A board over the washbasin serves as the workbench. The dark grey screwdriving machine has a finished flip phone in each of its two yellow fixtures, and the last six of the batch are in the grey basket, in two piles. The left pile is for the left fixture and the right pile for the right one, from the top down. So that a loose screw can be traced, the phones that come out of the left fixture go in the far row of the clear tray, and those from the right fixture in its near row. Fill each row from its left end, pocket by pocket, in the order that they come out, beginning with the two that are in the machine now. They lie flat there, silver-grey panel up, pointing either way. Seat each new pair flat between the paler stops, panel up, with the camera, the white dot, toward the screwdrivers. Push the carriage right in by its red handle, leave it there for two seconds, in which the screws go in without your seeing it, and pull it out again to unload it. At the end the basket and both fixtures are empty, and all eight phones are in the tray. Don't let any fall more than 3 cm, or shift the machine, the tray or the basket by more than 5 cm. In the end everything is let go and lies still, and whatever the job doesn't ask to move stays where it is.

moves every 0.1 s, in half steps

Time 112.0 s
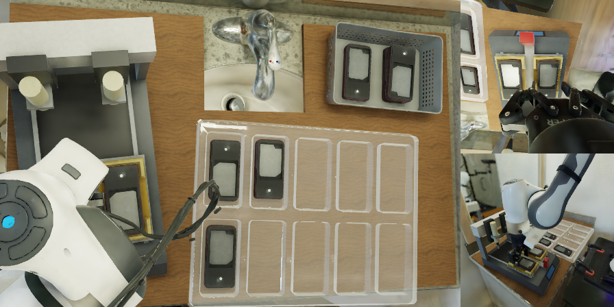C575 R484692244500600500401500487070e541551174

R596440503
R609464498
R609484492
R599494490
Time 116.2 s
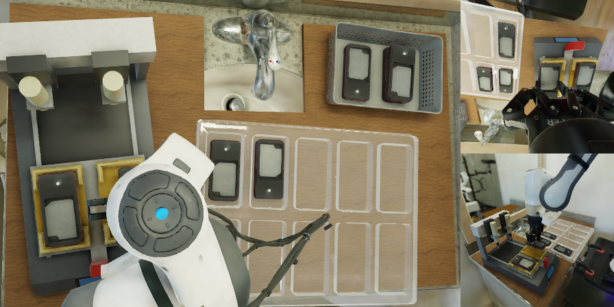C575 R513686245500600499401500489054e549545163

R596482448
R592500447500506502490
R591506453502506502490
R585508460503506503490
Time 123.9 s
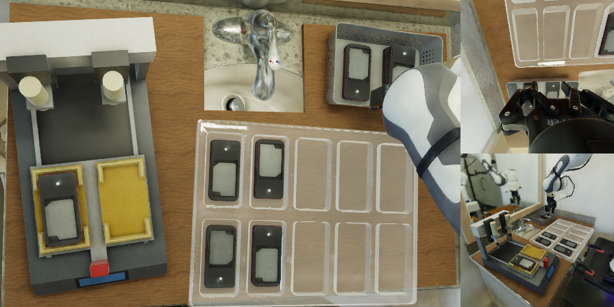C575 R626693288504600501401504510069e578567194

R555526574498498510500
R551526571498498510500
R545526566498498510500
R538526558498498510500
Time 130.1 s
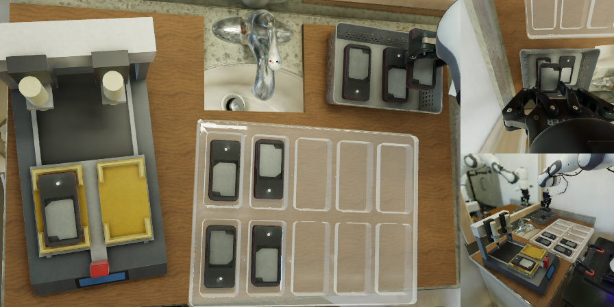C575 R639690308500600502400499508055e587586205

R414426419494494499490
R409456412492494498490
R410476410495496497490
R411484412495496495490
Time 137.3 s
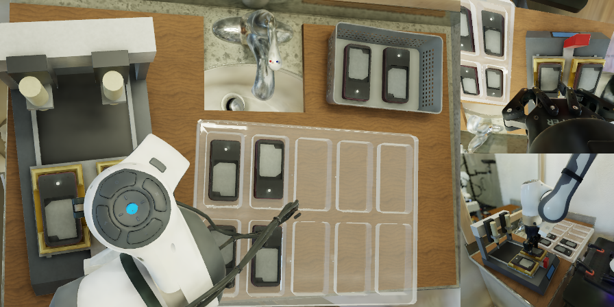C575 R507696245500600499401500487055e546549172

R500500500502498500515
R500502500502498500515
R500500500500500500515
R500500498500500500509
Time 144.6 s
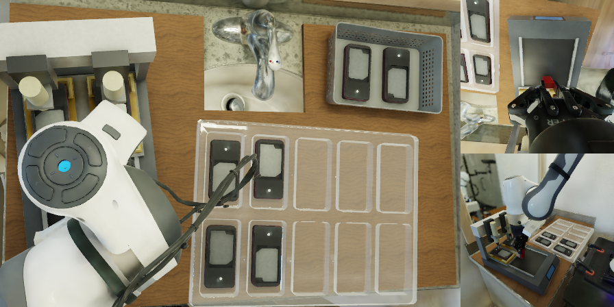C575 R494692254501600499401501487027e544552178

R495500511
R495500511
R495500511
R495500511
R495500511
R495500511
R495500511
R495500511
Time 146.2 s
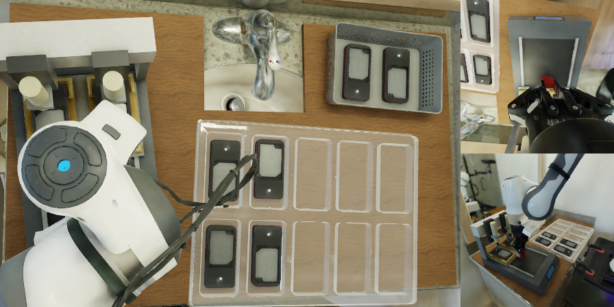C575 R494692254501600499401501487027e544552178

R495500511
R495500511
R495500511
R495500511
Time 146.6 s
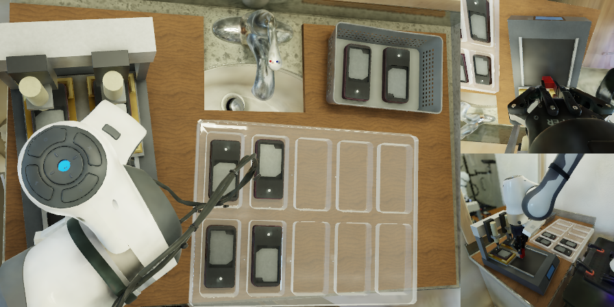C575 R494692254501600499401501487027e544552178

R495500511
R495500511
R495500511
R495500511
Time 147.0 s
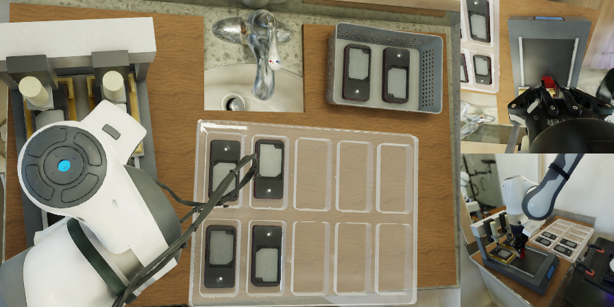C575 R494692254501600499401501487027e544552178

R495500511
R495500511
R500500484
R504500456
R507500426
R511500396
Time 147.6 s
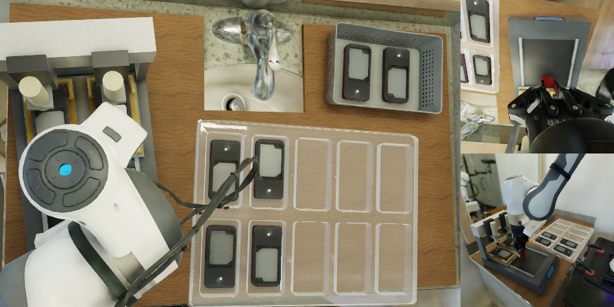C575 R495692253501600500401501487027e544551176

R514500374
R516500358
R517500354
R516500368
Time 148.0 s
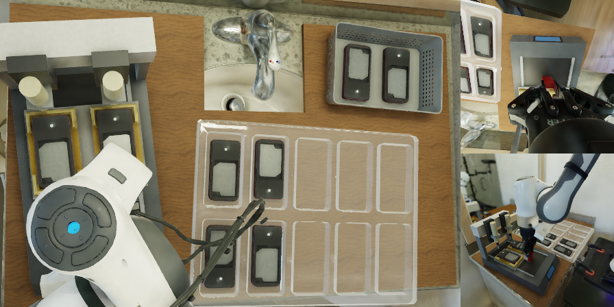C575 R496692240501600500401500486027e544548169

R515500378
R513500390
R513500400
R510500410
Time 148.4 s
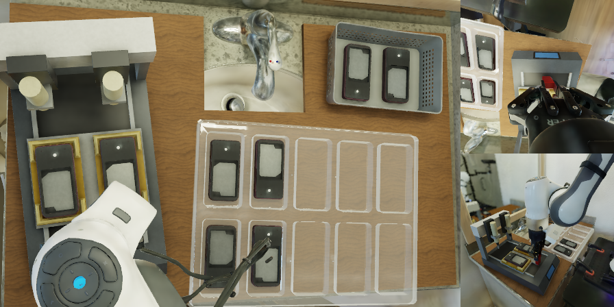C575 R497692230501600499401501486027e545545161

R510498418
R508498428
R506498436
R507498442
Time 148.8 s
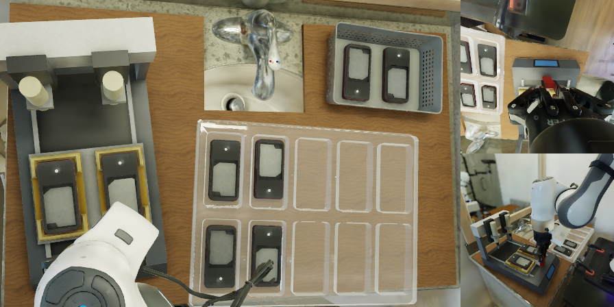C575 R498692224501600499401501486027e545544157

R506498446
R505498450
R505498450
R505498450
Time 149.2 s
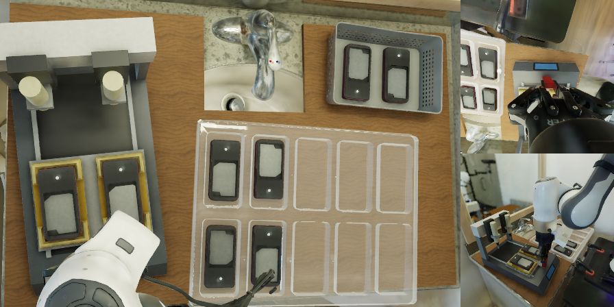C575 R498692222501600499401501487027e545544156

R504498454
R505498458
R504498464
R504498466
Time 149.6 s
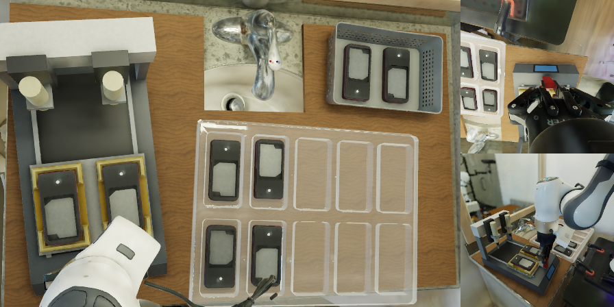C575 R499692220501600499401501487027e545543154

R503498468
R503498468
R503498470
R501498476
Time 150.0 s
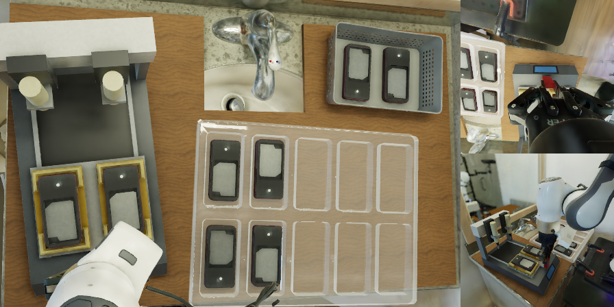C575 R499692219500600500401500487027e545543153

R501498476
R504498474
R504498474
R504498474
R504498474
R504498474
R504498474
R504498474
R504498474
R502498482498500498540
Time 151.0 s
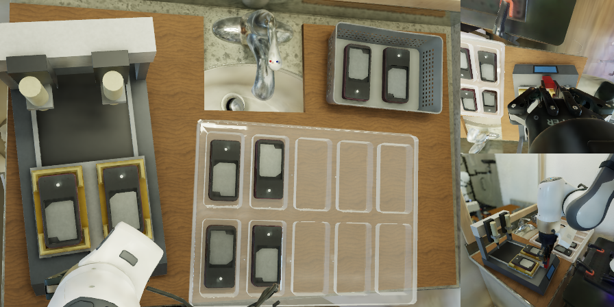C575 R499692219499600501401499487027e545543153

R501498488498500498540
R499498494498500498540
R503500503498500498533
R506474510498502498524
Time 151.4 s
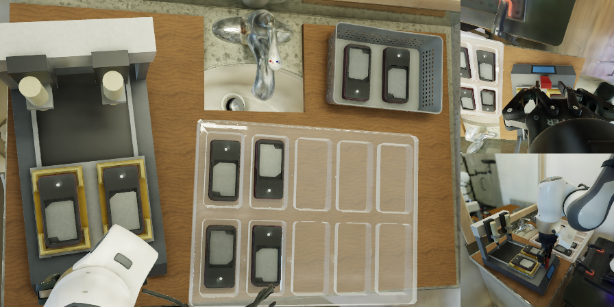C575 R497691219499600501401499486058e545543152

R506448512497504497515
R492440533497502497507
R478440550
R475456554
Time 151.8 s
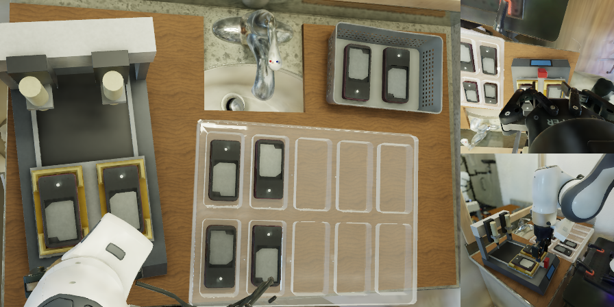C575 R494683224499600502401499487069e546542149

R467482562
R466502570495500497500
R467518571493502494500
R471542571493504494500
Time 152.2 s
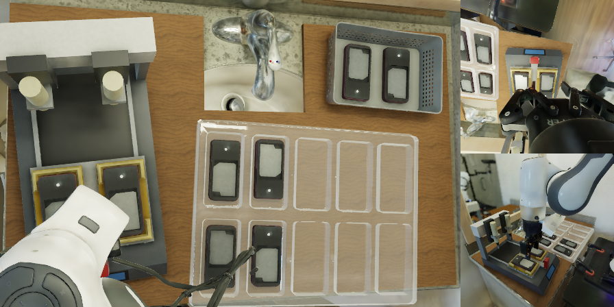C575 R487679232498600503401498485070e545543154

R478556569493504494500
R486560562493504494500
R497564551493504494500
R503564540495504495500
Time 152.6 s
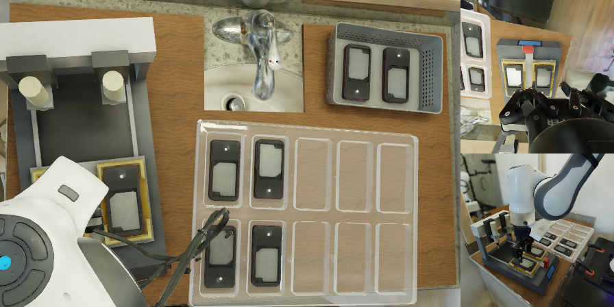C575 R482684238498600501401498485070e542546165

R509560531497504495500
R511554525499504496500
R512542521
R514538520
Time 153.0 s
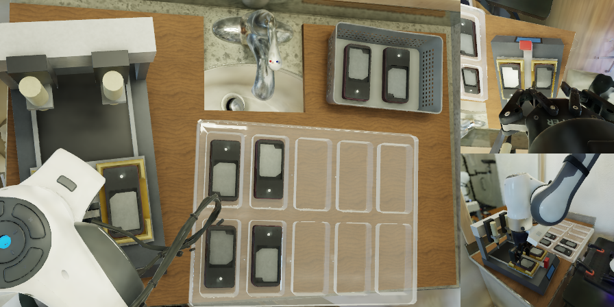C575 R482689240498600499401498485070e541549170

R514536518
R514538518
R515540516
R515538516
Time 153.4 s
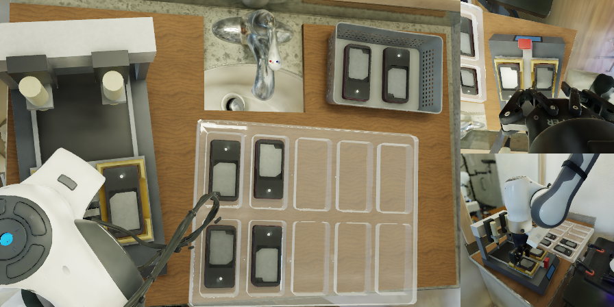C575 R482691240499600499401498485070e541550172

R515534516
R515528516
R515524516
R515520514
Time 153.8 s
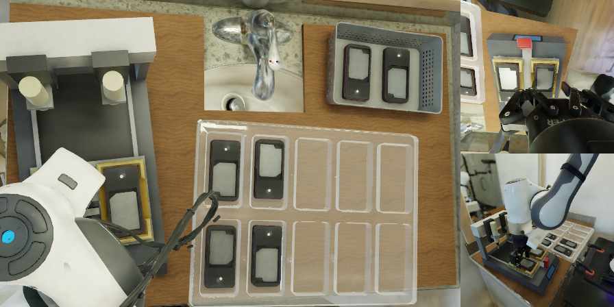C575 R482693240499600499401499485070e541550173

R515520514
R514518511
R508514508
R503508505
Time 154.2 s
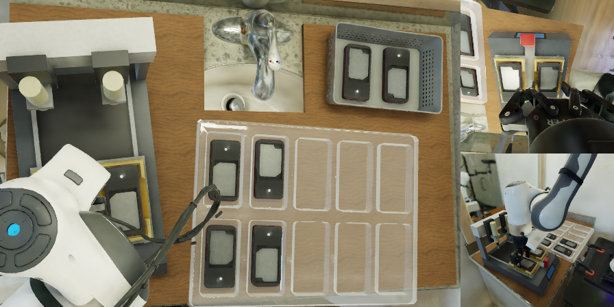C575 R484695242500600500401500487070e540551175

hold
hold
R498496498
R500496498
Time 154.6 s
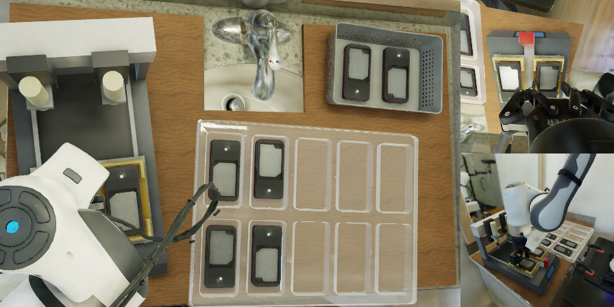C575 R483696242500600500401500487070e540552176

R502496498
R502496498
R502496498
R502496498
R502496498
R502496498
R505496497
R505498497
R505500497
R505502495
R505500495
R505500495
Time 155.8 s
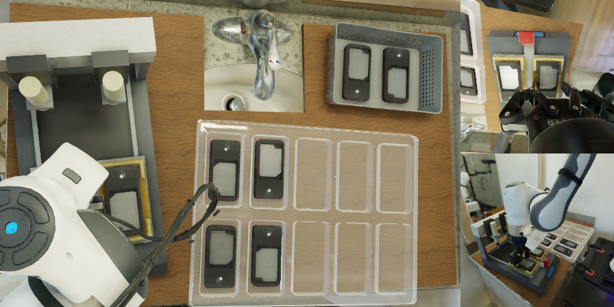C575 R483695242500600500401500487070e540552176

R505500495500500500460
R505502495500500500460
R505502495500500500460
R503500497500500500460
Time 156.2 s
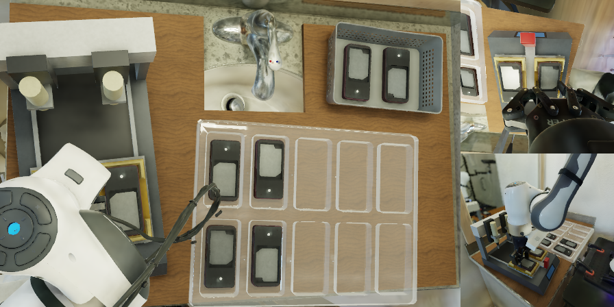C575 R484695242500600500401500487054e540551175

R499474496500500500460
R501446496500500500460
R531424501500502500460
R561410502
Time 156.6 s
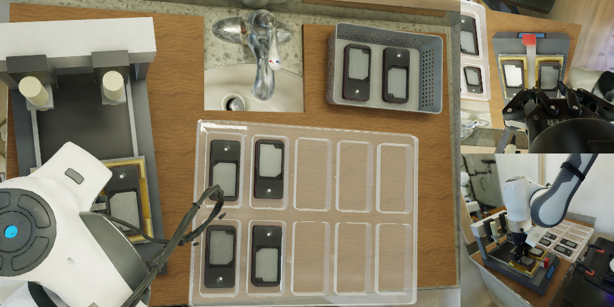C575 R485690243501600501401501488054e542549171

R587432504498502502490
R601458505
R600482502496502501490
R598500502
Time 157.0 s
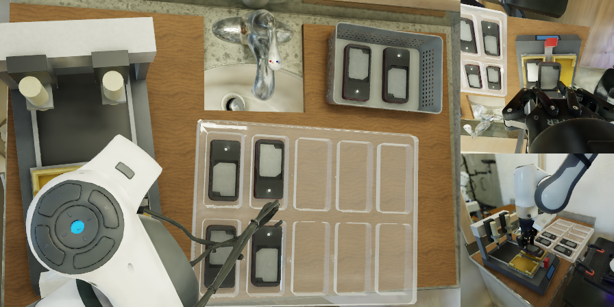C575 R500683244501600501400501490054e546545163

R593506505496502501490
R587508507
R586506511499502504490
R587506514
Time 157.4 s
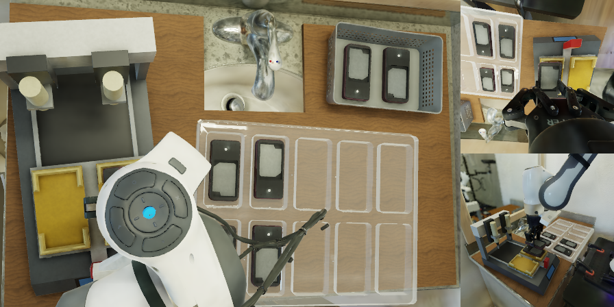C575 R512685245503600499400502492054e549545162

R585506515
R587506516501502504490
R587506516
R582506517
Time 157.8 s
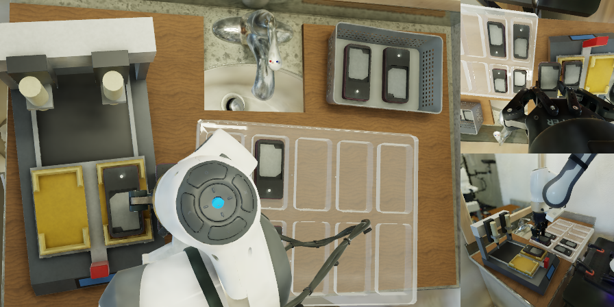C575 R528687247502600499400502494054e552544161

R584508517501500504490
R586508518501502504490
R586508520
R588510520
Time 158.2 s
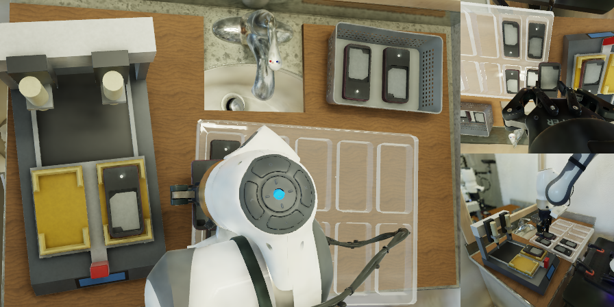C575 R542688248502600499400502496054e554544162

R587510522503500505490
R585512522
R585516522501502504490
R587518522
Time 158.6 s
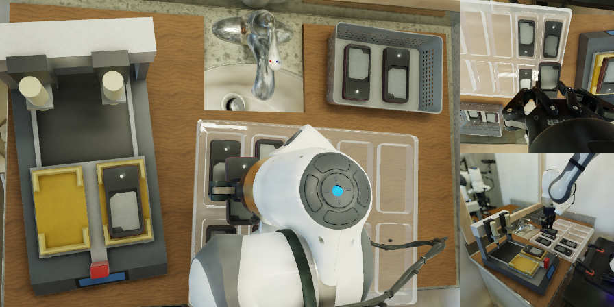C575 R556688249502600499400502498054e557544162

R584520525
R588522528501500504490
R589522533501502504490
R588522537
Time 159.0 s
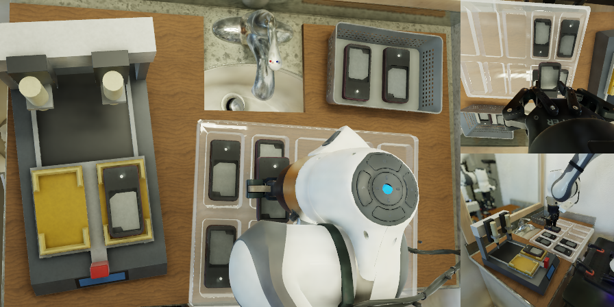C575 R569690250502600499400502500054e560545164

R590526537
R592530539501500504490
R588534538
R586546538501502504490
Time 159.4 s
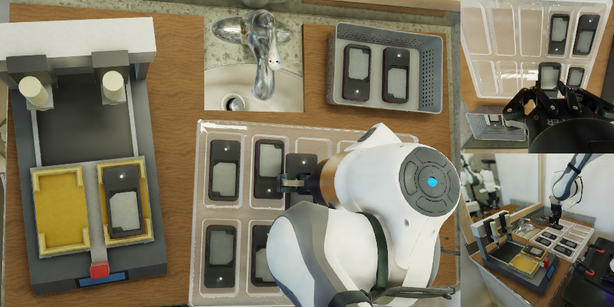C575 R581692252502600499400502502054e563547168

R578554536
R566554534
R548558532
R533558528501500504490
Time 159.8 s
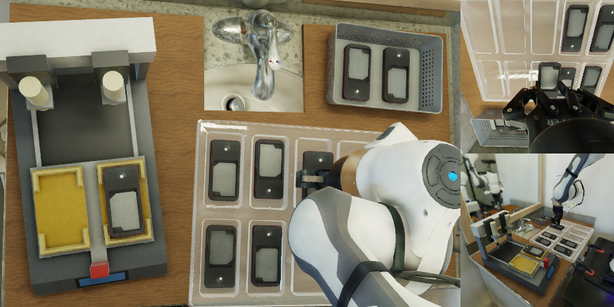C575 R591698253501600499400501503054e567550175

R522554528
R517548524
R515538524
R513534524
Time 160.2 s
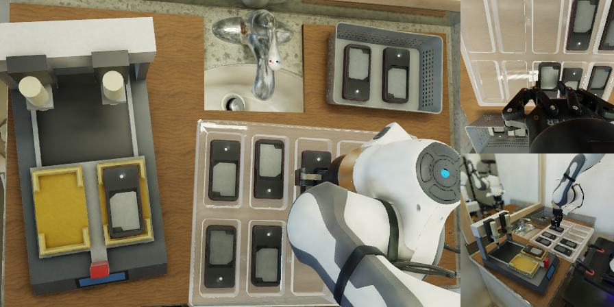C575 R593704254501600499400501504054e569553179

R512530521
R510530521
R510532519
R510532519
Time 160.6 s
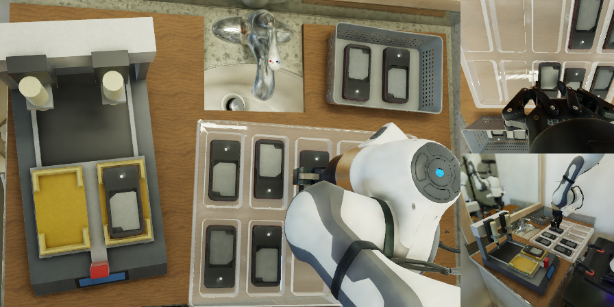C575 R593706254501600499400501504054e570554181

R510528519
R510522519
R510518519
R510514519
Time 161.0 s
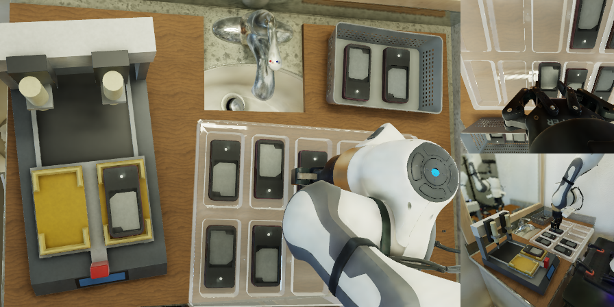C575 R593708254501600499400501504054e570555183

R510512519
R509512516
R506510512
R501508506
